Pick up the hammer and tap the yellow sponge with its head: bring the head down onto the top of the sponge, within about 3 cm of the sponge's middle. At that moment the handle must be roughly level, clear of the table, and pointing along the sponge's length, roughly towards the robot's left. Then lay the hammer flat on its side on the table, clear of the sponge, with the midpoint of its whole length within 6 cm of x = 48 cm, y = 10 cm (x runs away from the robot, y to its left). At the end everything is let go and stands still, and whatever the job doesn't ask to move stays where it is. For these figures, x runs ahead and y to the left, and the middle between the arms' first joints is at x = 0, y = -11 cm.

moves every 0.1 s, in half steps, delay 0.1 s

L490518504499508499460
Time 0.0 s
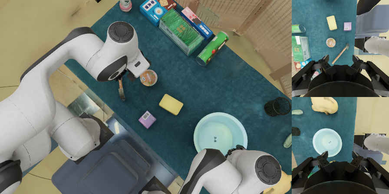C579 R574730234498600499429498429085e490645152 L484730323499600499429498430085e401645239

L483534509497516494460
L470560516494526492460
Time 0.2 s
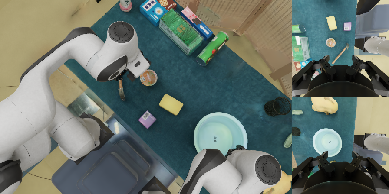C579 R574730234498600499429498429085e490645152 L483730323499600499427499431068e401645239

L459582519491534489472
L463572515494528492488
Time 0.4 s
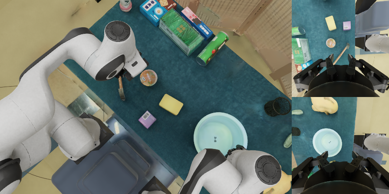C579 R574730234498600499429498429085e490645152 L481735325502600497423500437043e400645240

L463578515494530492500
L465582516494534492500
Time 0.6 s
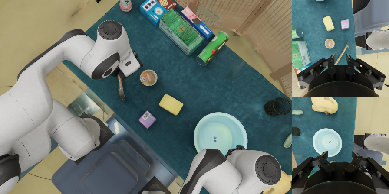C579 R574730234498600499429498429085e490645152 L478739326505600495419501442040e400645241

L472570514494530494500
L468580516494532494500
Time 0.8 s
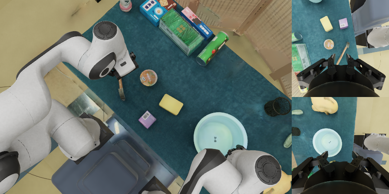C579 R574730234498600499429498429085e490645152 L476744327508599493415503448040e399645242

L468586516494536494500
L475576514496532496500
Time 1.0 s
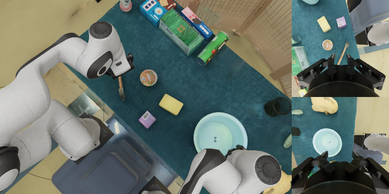C579 R574730234498600499429498429085e490645152 L474749328510599491411505455040e399644244

L472584514494534494500
L472588514494536494500
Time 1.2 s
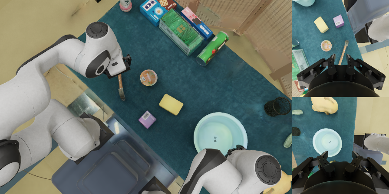C579 R574730234498600499429498429085e490645152 L472754329512599489408506461040e400643247

L475578512494532497500
L476578510494530497500
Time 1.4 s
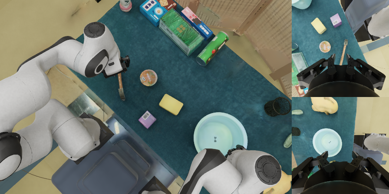C579 R574730234498600499429498429085e490645152 L470759330513598487405509469040e401642250

L480574509494528497500
L483570506496526499500
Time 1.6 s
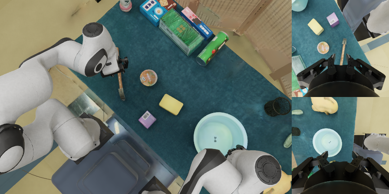C579 R574730234498600499429498429085e490645152 L468763330514598485404510475040e403641254

L486560503496522499500
L492554500497516500500
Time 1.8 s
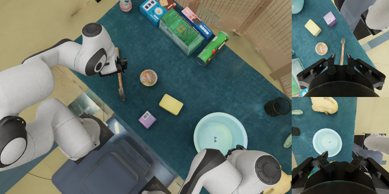C579 R574730234498600499429498429085e490645152 L467767331514598483403510480040e404640257

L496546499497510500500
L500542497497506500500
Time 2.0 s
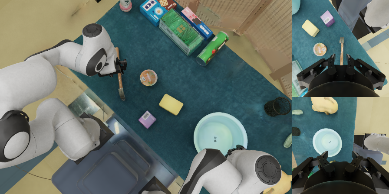C579 R574730234498600499429498429085e490645152 L466769331513598483402510482040e406640260

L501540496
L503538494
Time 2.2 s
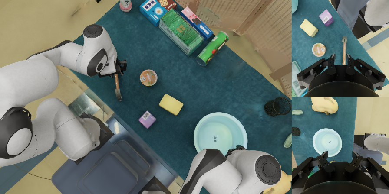C579 R574730234498600499429498429085e490645152 L466771331513598483402510483040e407639261

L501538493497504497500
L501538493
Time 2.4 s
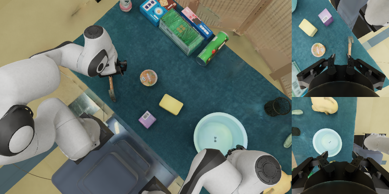C579 R574730234498600499429498429085e490645152 L466773331513598482402510483040e408639263

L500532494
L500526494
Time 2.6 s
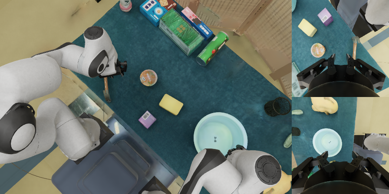C579 R574730234498600499429498429085e490645152 L466774331513598482402511484040e409639264

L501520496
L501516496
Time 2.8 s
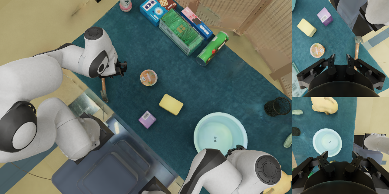C579 R574730234498600499429498429085e490645152 L466775331513598482402510484040e409639264

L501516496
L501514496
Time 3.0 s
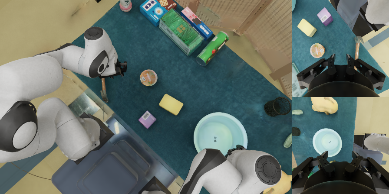C579 R574730234498600499429498429085e490645152 L466775331514597482402511484040e410639265

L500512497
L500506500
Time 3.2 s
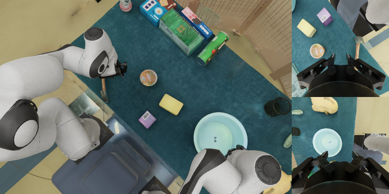C579 R574730234498600499429498429085e490645152 L466776330514597481402511485040e410639266

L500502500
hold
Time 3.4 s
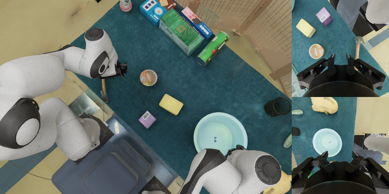C579 R574730234498600499429498429085e490645152 L466777330513597481402510485040e411639266

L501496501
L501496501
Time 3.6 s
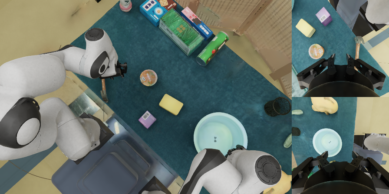C579 R574730234498600499429498429085e490645152 L466777330513597481402511485040e411639266

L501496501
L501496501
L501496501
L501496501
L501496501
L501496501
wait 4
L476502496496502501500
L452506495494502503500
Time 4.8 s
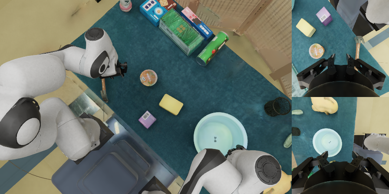C579 R574730234498600499429498429085e490645152 L466777331514597481402511485040e411639266

L428510494490502504500
L416510494492502506500
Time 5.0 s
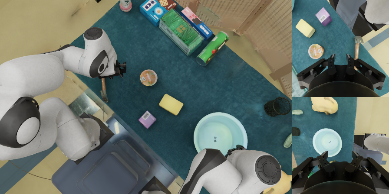C579 R574730234498600499429498429085e490645152 L463777330514597479402511485040e410639266

L416510494493504507500
L426510492494504509500
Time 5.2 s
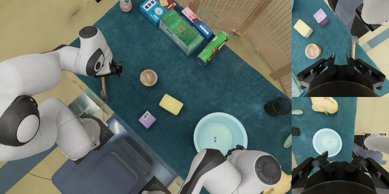C579 R574730234498600499429498429085e490645152 L458778330514596477402510484040e410639266

L438508489494504509500
L448508491496504507500
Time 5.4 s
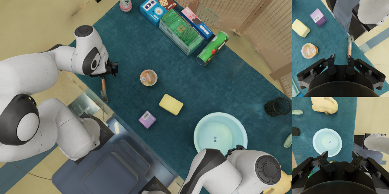C579 R574730234498600499429498429085e490645152 L454778330513596475402509484040e409639266

L453508491496506507500
L456506491497506509500
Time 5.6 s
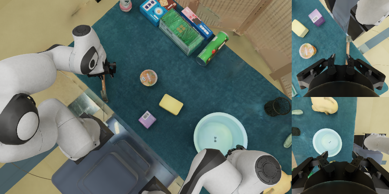C579 R574730234498600499429498429085e490645152 L452779330513596474402509485040e409639265

L457506492497504509500
L457506492497504509500
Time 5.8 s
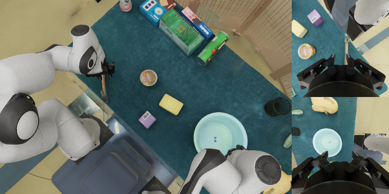C579 R574730234498600499429498429085e490645152 L451779330512596474401509485040e409639265

L456508493497504509500
L460506495499504507500
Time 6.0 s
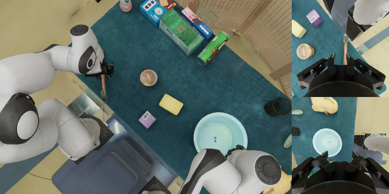C579 R574730234498600499429498429085e490645152 L450779330512596473401508485040e409639265

L466506495499504507500
L470506493499504507500
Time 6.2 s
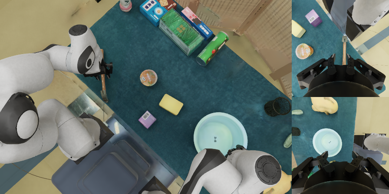C579 R574730234498600499429498429085e490645152 L449779330512596473401508485040e409639265

L474506492499504507500
L476506493499504507500
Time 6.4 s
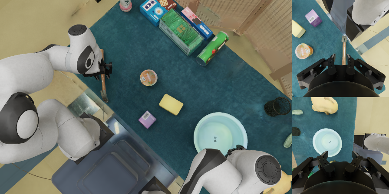C579 R574730234498600499429498429085e490645152 L448779330512596473401508485040e409639265

L476506493499504507500
L480504495499502507500
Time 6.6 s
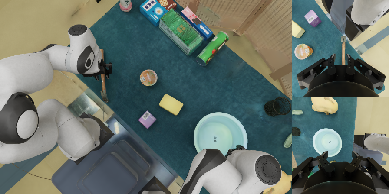C579 R574730234498600499429498429085e490645152 L447779329510596473401507487040e409639265

L486504494
L493502496
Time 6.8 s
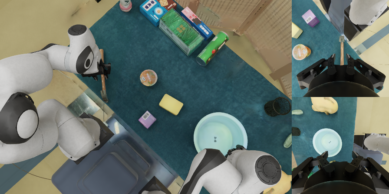C579 R574730234498600499429498429085e490645152 L445780329509596472401506487040e409639265

hold
hold
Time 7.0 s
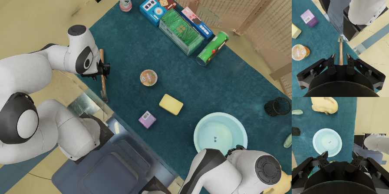C579 R574730234498600499429498429085e490645152 L445780329509596472401505487040e409639265

hold
hold
